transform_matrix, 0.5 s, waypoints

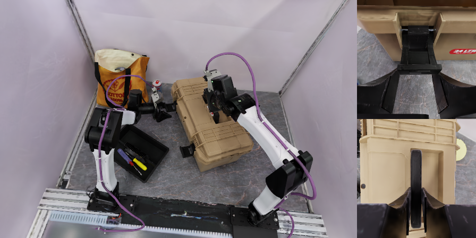R 400 -85 268, 72 22 -66, 39 -91 12, 17. L 460 116 100, 36 -91 -22, -93 -38 3, 58. Camera -144 30 953, 55 3 -84, 9 -100 3
right matrix: 0.576 0.393 0.717 0.400 0.349 -0.911 0.220 -0.085 0.739 0.123 -0.662 0.268; gripper: 0.017
left matrix: 0.107 -0.925 0.364 0.460 -0.192 -0.378 -0.905 0.116 0.976 0.026 -0.218 0.100; gripper: 0.058

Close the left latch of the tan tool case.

right matrix: 0.464 0.358 0.810 0.394 0.543 -0.838 0.059 -0.076 0.700 0.413 -0.583 0.254; gripper: 0.003
left matrix: 0.102 -0.925 0.366 0.460 -0.191 -0.380 -0.905 0.116 0.976 0.023 -0.216 0.101
